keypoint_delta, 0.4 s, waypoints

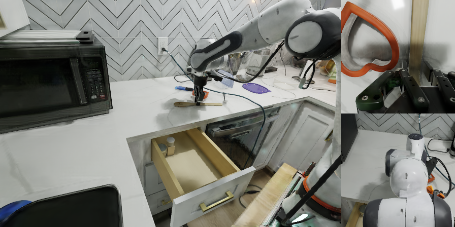R 188 458 864, 3 100 -1, 13 -1 -99, 35. Camera 477, 3 54 84, 100 -6 0

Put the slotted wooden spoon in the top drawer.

R502504498499499467490500537
